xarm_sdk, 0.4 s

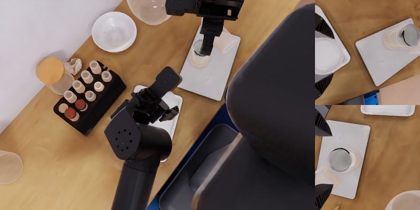R 283 -258 151, 1 0 -100, 50 -87 0, 84. L 264 -51 91, -9 -50 -86, -98 17 0, 61. Camera 140 150 951, 16 -20 -97, -78 -62 0
right.set_servo_cartesian([282.8, -258.0, 151.3, 179.9, -0.3, 30.1])
right.set_gripper_position(753)
left.set_servo_cartesian([264.1, -51.3, 90.9, 179.8, -30.2, -99.9])
left.set_gripper_position(550)

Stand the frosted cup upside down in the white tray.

right.set_servo_cartesian([283.6, -257.9, 117.5, 180.2, 0.1, 29.6])
left.set_servo_cartesian([266.4, -53.4, 55.2, 180.0, -30.1, -99.9])
left.set_gripper_position(426)
